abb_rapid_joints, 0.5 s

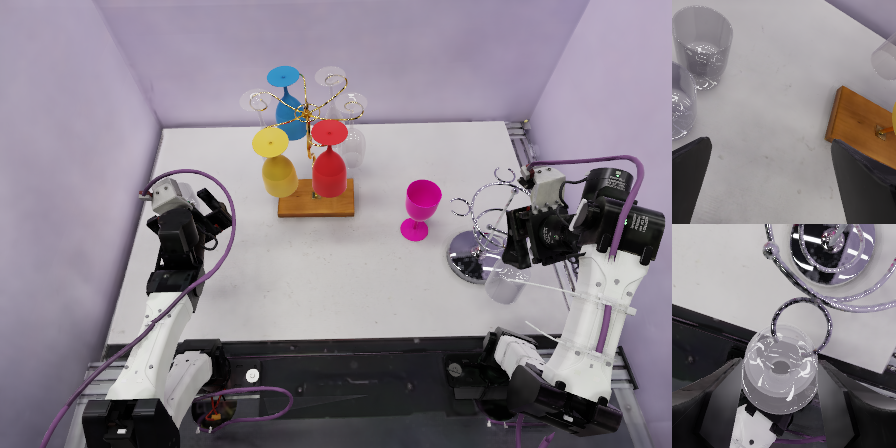R joints -23 58 85 -94 -24 -33, 149 -311 285, 51 23 -83, 29 -95 -9, 56. L joints 0 47 29 -2 -11 -25, 312 324 196, 93 20 -31, 30 -89 34, 90. Camera -204 25 954, 53 0 -84, -2 -100 -2
T_ROB_R: MoveAbsJ [-23.5,57.5,84.7,-93.5,-24.5,-33.2], vmax, fine, tool0;
T_ROB_R: g_MoveTo 56.0;
T_ROB_L: MoveAbsJ [-0.2,46.7,29.3,-1.6,-11.4,-25.4], vmax, fine, tool0;
T_ROB_L: g_MoveTo 90.2;

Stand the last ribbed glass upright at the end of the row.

T_ROB_R: MoveAbsJ [-15.5,51.9,84.5,-93.4,-24.3,-15.9], vmax, fine, tool0;
T_ROB_R: g_MoveTo 15.6;
T_ROB_L: MoveAbsJ [-14.3,43.3,25.1,6.2,-21.5,-43.4], vmax, fine, tool0;
T_ROB_L: g_MoveTo 90.4;
